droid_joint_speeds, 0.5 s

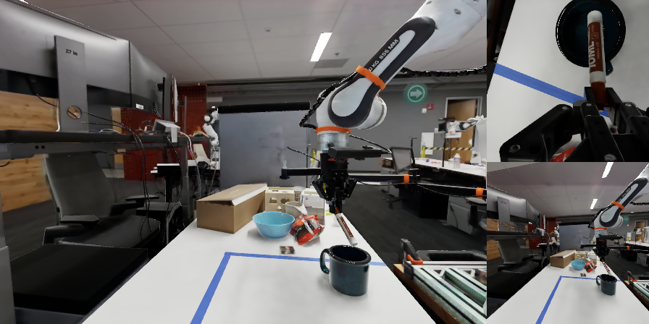R joints -34 -16 -9 -154 0 134 31, 282 -248 195, -3 10 -99, 96 28 0, 18. Camera 506 434 393, 6 -99 -9, -100 -6 -1

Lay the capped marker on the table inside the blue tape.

[0.15, 0.34, 0.00, 0.33, 0.32, -0.31, -0.09, 1.00]
